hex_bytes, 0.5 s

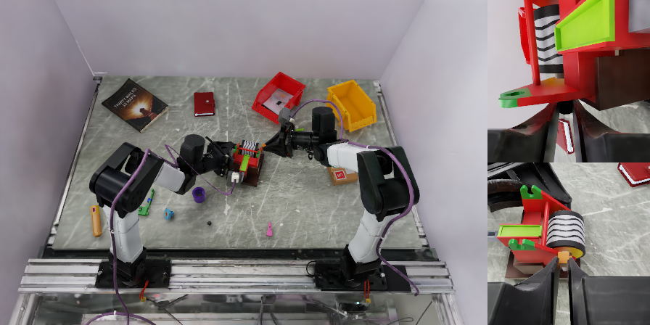R 101 848 578, -94 25 22, 23 -1 97, 11. L -15 886 594, 78 34 52, -16 92 -36, 16. Camera 953, 3 85 52, 100 -3 0

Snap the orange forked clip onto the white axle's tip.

7C47FC819800800800FFF7FF800806800800800FFF
